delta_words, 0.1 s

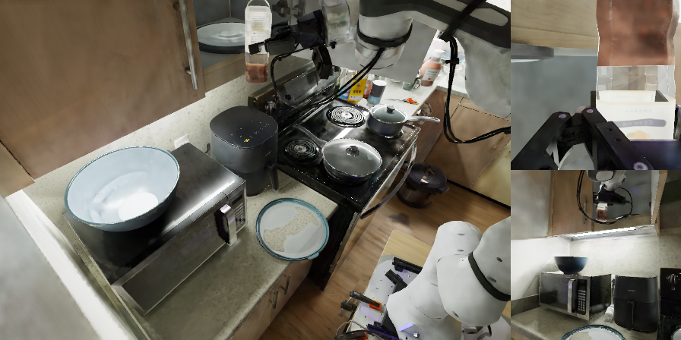R -7 223 661, -97 22 0, 0 0 -100, 56. Camera 930, 0 70 71, 100 0 0

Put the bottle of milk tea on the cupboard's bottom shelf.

R left 11 up 61 away 26 tipnear 1 tipright 1 close 40
